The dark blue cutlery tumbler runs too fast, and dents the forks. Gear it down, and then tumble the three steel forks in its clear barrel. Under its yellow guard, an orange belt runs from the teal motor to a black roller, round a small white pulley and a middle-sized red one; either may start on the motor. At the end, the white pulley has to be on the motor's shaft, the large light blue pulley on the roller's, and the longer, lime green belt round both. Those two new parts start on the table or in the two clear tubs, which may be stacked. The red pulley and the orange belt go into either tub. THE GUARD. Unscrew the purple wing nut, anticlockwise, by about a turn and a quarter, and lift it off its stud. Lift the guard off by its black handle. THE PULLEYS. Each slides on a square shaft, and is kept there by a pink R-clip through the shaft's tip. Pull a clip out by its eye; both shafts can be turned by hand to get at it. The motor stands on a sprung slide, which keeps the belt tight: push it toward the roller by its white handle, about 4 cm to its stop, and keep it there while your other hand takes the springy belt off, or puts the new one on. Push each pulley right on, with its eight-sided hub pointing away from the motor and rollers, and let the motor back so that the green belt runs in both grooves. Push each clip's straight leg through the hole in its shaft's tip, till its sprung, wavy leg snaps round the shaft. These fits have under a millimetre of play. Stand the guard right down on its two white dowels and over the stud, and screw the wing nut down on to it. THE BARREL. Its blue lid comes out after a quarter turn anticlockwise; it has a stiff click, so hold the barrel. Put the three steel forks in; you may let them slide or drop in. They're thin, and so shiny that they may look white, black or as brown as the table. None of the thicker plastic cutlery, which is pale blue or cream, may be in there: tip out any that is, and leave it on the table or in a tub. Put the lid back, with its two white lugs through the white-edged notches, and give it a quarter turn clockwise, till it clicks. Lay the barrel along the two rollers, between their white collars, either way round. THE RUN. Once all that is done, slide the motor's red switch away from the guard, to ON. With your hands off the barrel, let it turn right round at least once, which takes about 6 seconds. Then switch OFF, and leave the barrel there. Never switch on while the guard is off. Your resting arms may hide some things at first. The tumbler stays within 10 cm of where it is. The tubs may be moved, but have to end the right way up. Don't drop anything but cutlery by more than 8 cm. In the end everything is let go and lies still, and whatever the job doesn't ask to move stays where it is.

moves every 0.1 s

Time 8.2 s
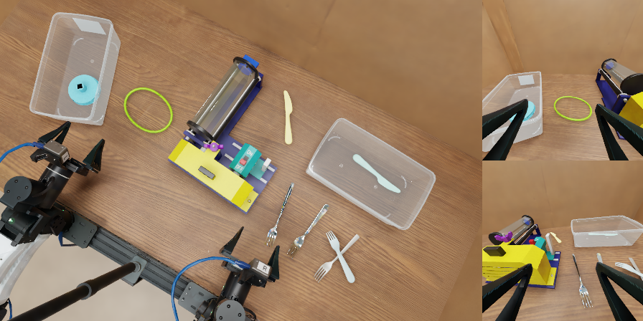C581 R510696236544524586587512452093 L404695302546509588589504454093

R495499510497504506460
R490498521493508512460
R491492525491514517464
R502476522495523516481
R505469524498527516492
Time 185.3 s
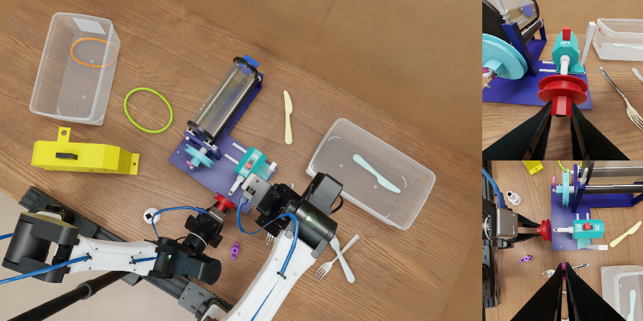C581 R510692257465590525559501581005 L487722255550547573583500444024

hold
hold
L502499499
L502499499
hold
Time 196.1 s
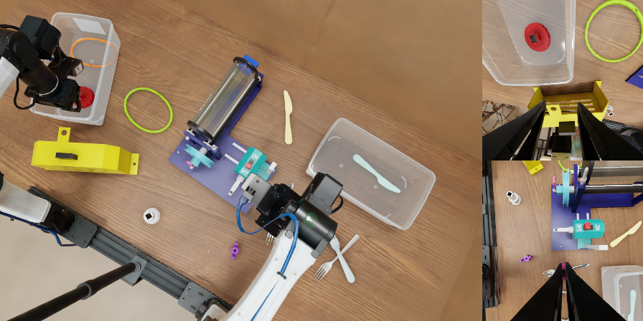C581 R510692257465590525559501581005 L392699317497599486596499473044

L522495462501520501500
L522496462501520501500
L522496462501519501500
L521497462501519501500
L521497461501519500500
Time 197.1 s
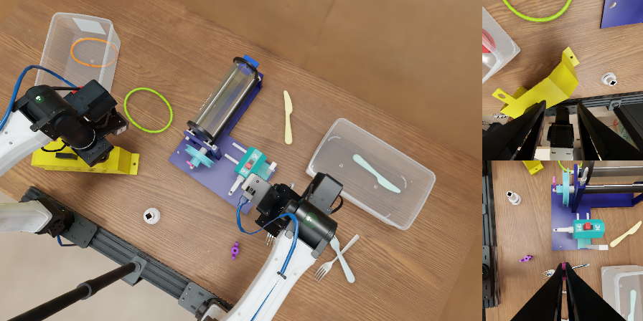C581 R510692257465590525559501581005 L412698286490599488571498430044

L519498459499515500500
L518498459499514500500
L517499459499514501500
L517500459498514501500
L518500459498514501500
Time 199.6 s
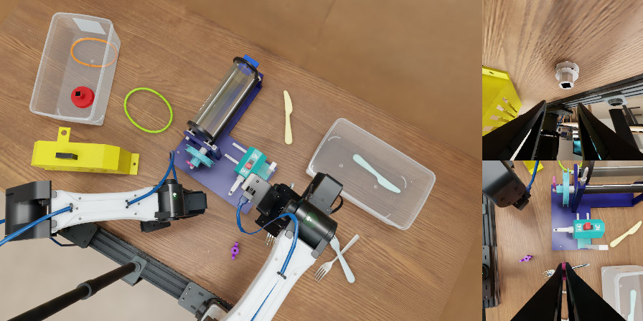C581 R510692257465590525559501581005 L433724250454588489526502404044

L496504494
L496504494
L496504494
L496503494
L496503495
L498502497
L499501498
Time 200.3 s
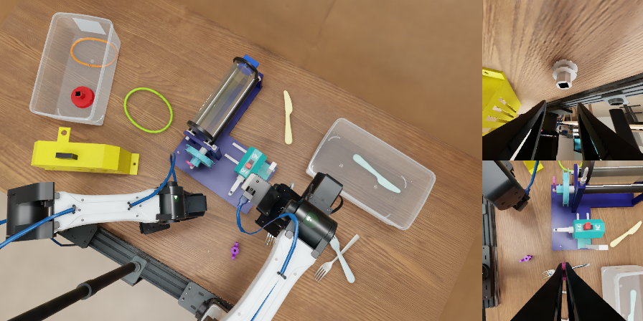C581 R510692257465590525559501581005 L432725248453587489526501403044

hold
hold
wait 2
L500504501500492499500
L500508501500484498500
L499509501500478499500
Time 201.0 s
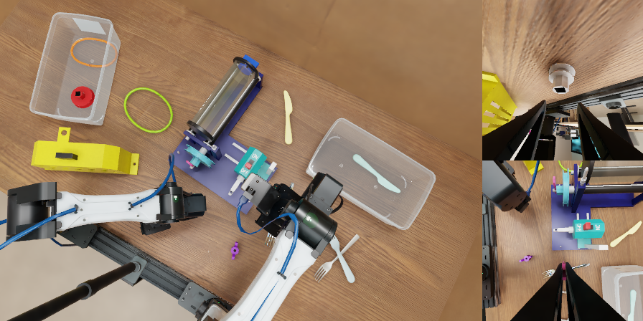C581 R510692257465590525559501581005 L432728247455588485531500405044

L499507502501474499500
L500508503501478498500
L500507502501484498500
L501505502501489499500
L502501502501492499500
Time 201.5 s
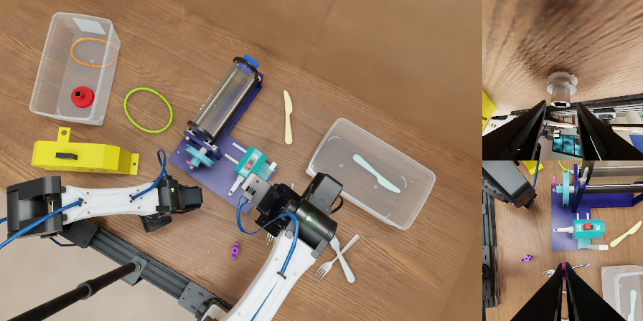C581 R510692257465590525559501581005 L432733247458588477548500412044

L502502503501493499500
L501504504501494499500
L501506504501495499500
L500506505501496500500
L500505504501496501500
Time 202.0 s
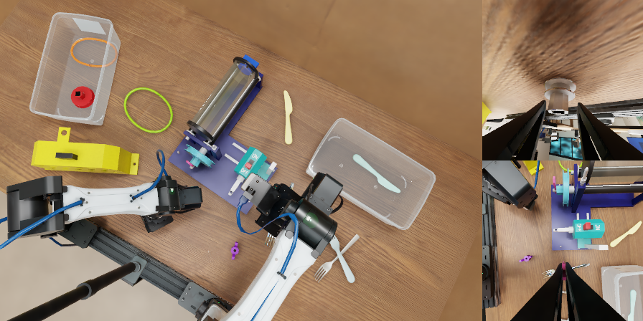C581 R510692257465590525559501581005 L433735247460589477549499413044

L499503504501496501500
L499501504501496501500
L500500505501496501500
L500500505501496500500
L500500505501496500500
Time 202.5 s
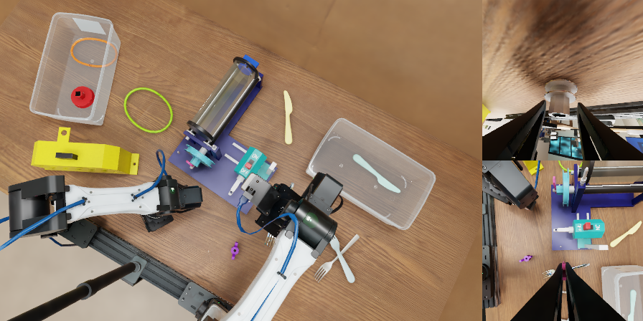C581 R510692257465590525559501581005 L432736247460589477551500414044

L500499504
L500499502
hold
hold
L500499500500500500495
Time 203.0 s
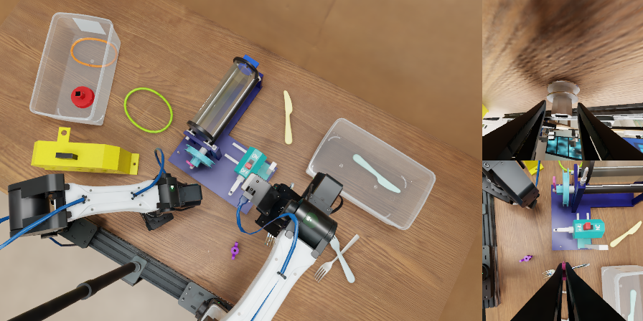C581 R510692257465590525559501581005 L432736248460589476553501415043

L500499500500500500495
L500499500500500500494
L501499500500501500494
L500499500500501500494
L500499500500500500494
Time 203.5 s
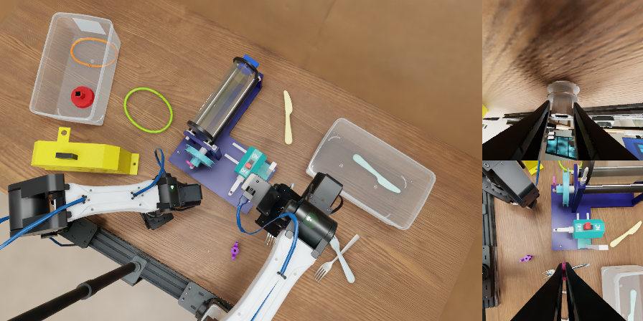C581 R510692257465590525559501581005 L432736248460589476553501415032

L501499500500501500494
L501499500500501500494
L501499500500500500494
L501499500500500499494
L501500500500500499494
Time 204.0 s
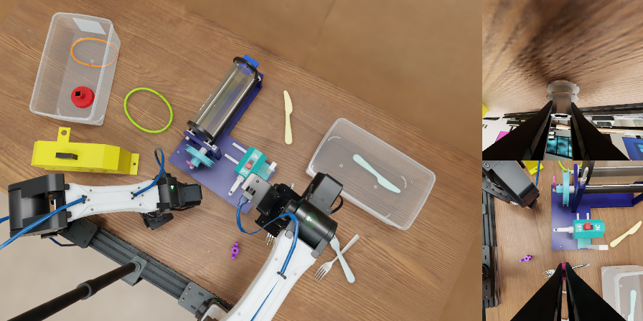C581 R510692257465590525559501581005 L432736248460589476553501415024

L501500500500500499495
L501499500500500500495
L501499500500500500507
hold
hold
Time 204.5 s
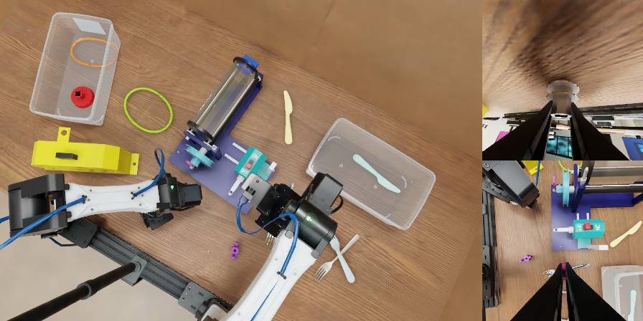C581 R510692257465590525559501581005 L432736248460589476553501415024

hold
L501488500
L501477499500501499500
L510471500503500494500
L518468502506499489500
L525476503511497485500
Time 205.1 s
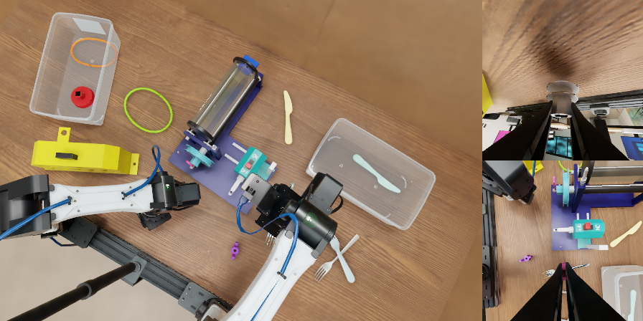C581 R510692257465590525559501581005 L433728248463590477554501416024

L527485503516497483500
L529492504519496482500
L527493506520494483500
L524494507521493484500
L521496508521493485500
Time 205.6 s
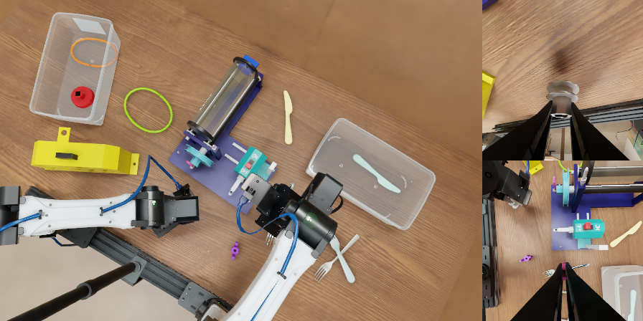C581 R510692257465590525559501581005 L446725248488599494558502419024

L519497508521493485500
L519497510521492485500
L519496510522492485500
L519495511522492484500
L519494511522492484500
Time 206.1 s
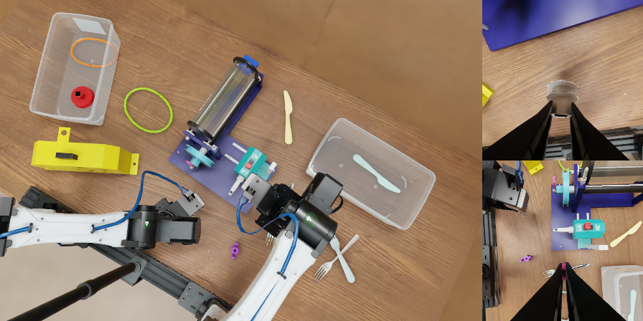C581 R510692257465590525559501581005 L457725249510598516565506424024

L520493512522491483500
L521492512523491482500
L520492513523491483500
L519493513523491483500
L519495514523491484500
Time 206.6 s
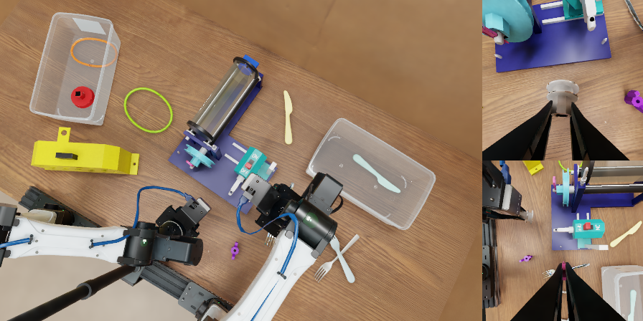C581 R510692257465590525559501580005 L469722250533586539572503431024

L517498513524491485500
L516501513524491486500
L515500513524491486500
L515498513525491486500
L514498512524492487500
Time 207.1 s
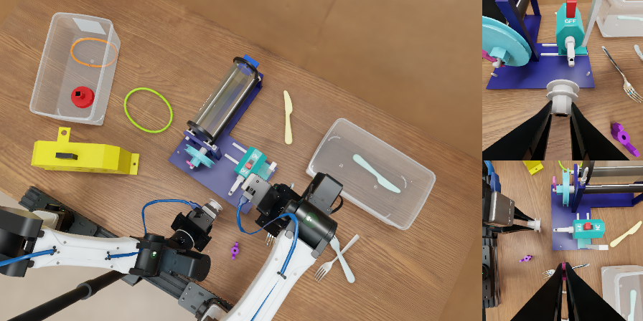C581 R510692257465590525559501581005 L481720252548565559579499438024

L510499511522492489500
L506500511520493493500
L502502511516495498500
L500503510512497501500
L501502508509498502500
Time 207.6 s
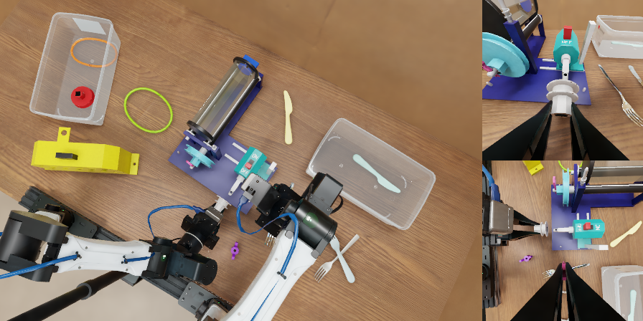C581 R510692257465590525559501580005 L486720254551550570582498442024

L500502507507498502500
L502502506506498502500
L505501506505498501500
L509500506505498500500
L508498507505498499500
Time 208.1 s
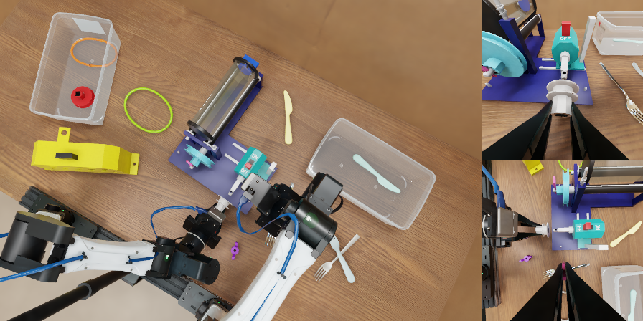C581 R510692257465590525559501580005 L486722255550550571582501442024

L506496506505498499500
L503496506505498500500
L503496506505498500500
L503496506504498500500
L503496506504498500500
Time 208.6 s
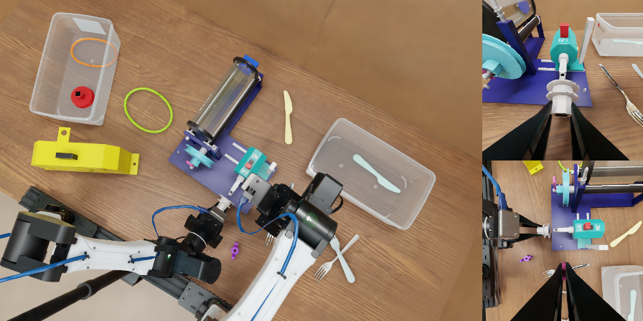C581 R510692257465590525559501580005 L487722255550549571582501442024

L502497505504498499500
L501498503503499500500
hold
hold
hold
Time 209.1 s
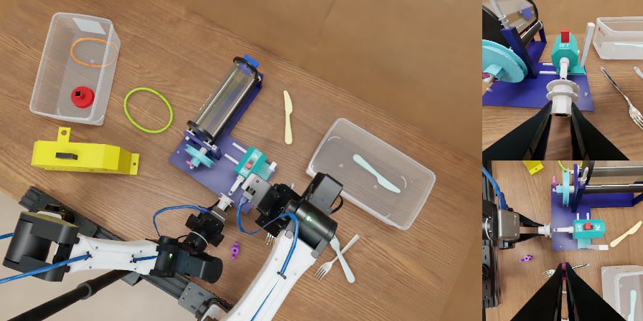C581 R510692257465590525559501580005 L488721256549547574582503443024

hold
hold
L501501502497501498500
L502501504495501496500
L500503502495502497500
L497505499496502500500
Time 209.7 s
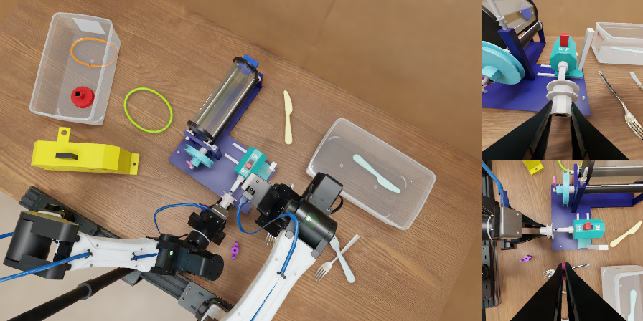C581 R510692257465590525559501580005 L490720257551546573583498444024

L495505499497502501500
L495505500498502501500
L495505500498502502500
L495504500498502502500
L495503499
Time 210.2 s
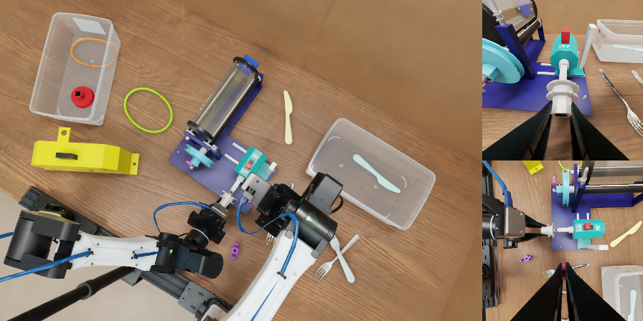C581 R510692257465590525559501580005 L489722258551547572582499443024

L497500498
L499497498
L500494498
L500495499
L500497499
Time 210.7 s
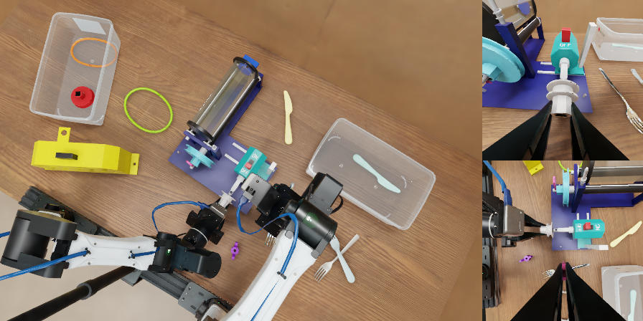C581 R510692257465590525559501580005 L488721257551548571582498442024

hold
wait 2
L501501501500500500509
L502501503
L503501504
L505501507
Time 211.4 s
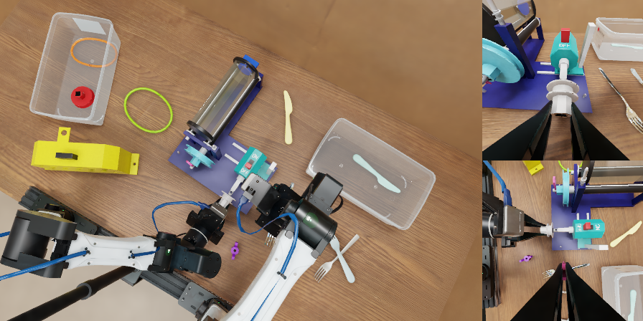C581 R510692257465590525559501580005 L489721258552548571581498442024

L505501508
L506501509
L507501508
L507501508
L508501509
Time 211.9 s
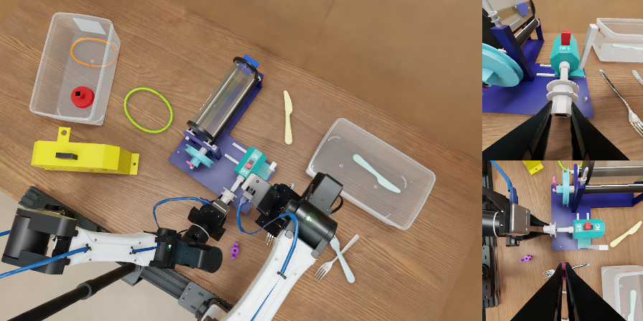C581 R510692257465590525559501580005 L490721260552549570581498442024

L508501510
L508501509
L509501510
L510501511
L510501512
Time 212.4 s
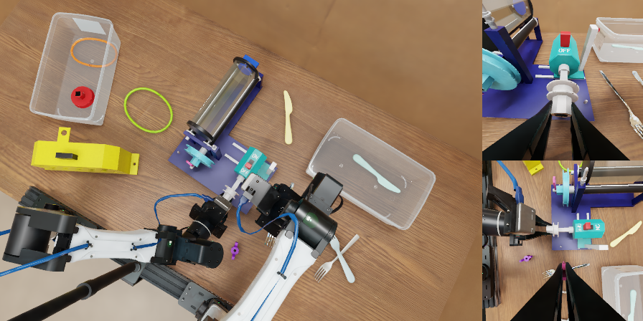C581 R510692257465590525559501580005 L491721261553549569580498441024

L510501513
L511500514501497499500
L511500514501497499500
L511500515501496499500
L512500516502496499500
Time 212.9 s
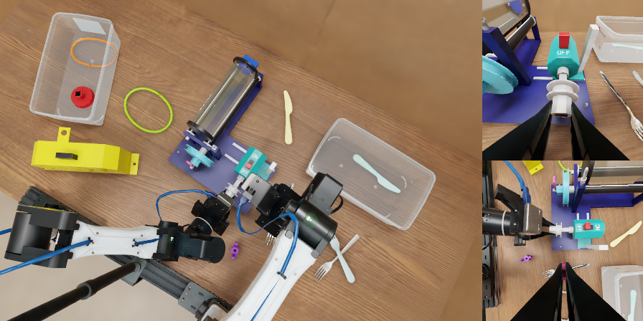C581 R510692257465590525559501580005 L492721263553550568580498440024

L511500515502496498500
L512500516502496498500
L513500518501496498500
L513500518501496498500
L512500517501496497500
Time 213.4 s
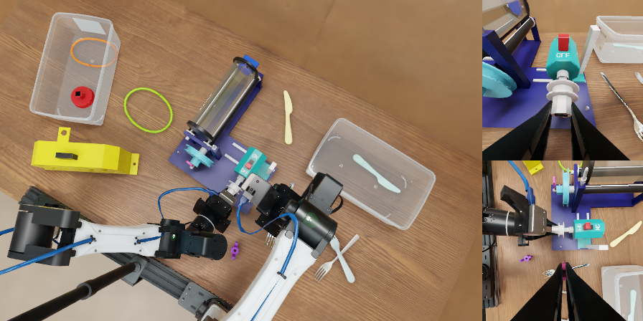C581 R510692257465590525559501580005 L493721264553550568580499440024

L511500515501496497500
L510500514501496498500
L510499514501496498500
L510499513501496498500
L507499510501497498500
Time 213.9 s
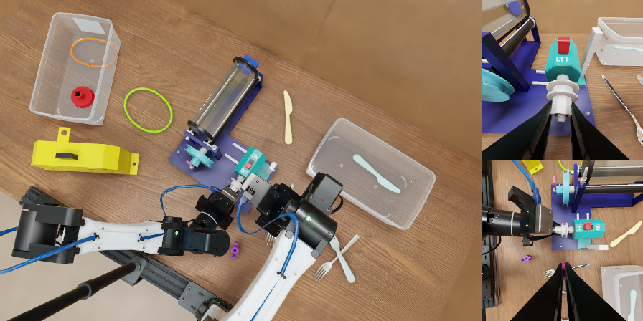C581 R510692257465590525559501580005 L495721267552550569580498441024

L505499507501497498500
L503499504
L501499502
L501499502
L501500500
L501500498501499499500
L501500498501499499521
